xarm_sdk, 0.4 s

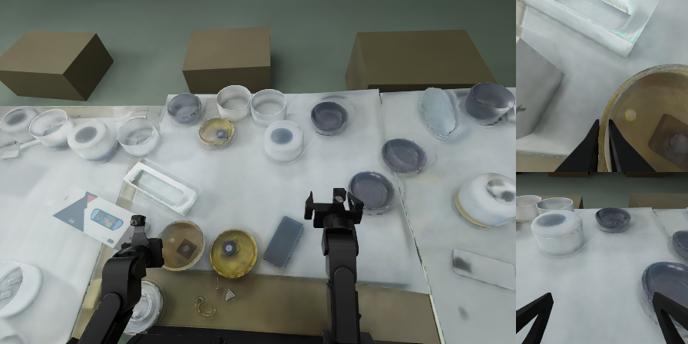R 442 -247 124, 93 -4 -35, -4 -100 2, 99. L 321 248 73, 58 1 -81, 4 -100 1, 9. Camera 132 -93 786, 51 7 -86, 2 -100 -7
right.set_servo_cartesian([441.7, -246.5, 123.6, 176.4, -69.2, 1.2])
right.set_gripper_position(844)
left.set_servo_cartesian([321.1, 247.8, 72.6, 179.2, -35.6, 2.6])
left.set_gripper_position(78)

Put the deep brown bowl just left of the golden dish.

left.set_servo_cartesian([311.7, 258.2, 48.6, 180.7, -33.7, 2.6])
left.set_gripper_position(0)
